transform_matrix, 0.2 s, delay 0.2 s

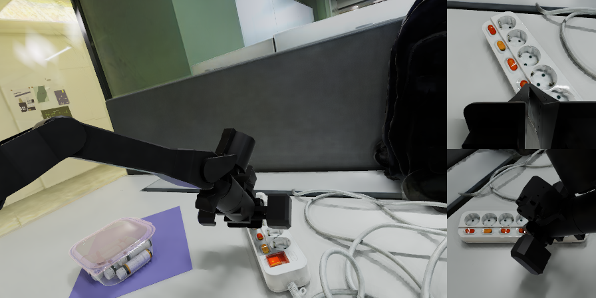R 591 -76 49, 63 8 -77, 11 -99 -1, 0. Camera 157 -328 351, 81 53 -24, 49 -84 -23
matrix: 0.770 0.113 0.628 0.591 0.084 -0.994 0.076 -0.076 0.633 -0.006 -0.774 0.049; gripper: 0.000

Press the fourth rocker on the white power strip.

matrix: 0.777 0.109 0.620 0.611 0.079 -0.994 0.076 -0.064 0.625 -0.010 -0.781 0.072
